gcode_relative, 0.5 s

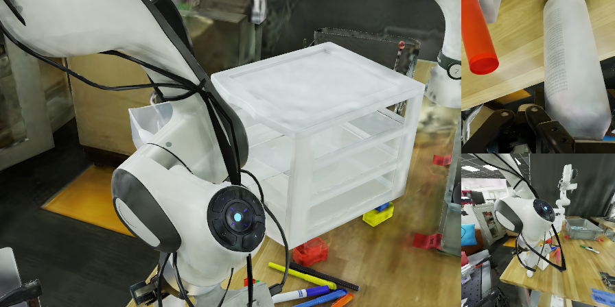R 381 -35 119, -6 56 -82, -100 -10 0, 51. Camera 188 -630 760, 39 75 -53, 89 -46 0

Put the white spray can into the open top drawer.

G91 G1 X0.1 Y-4.6 Z108.5 A-1.1 B-0.1 C0.1 S10.1
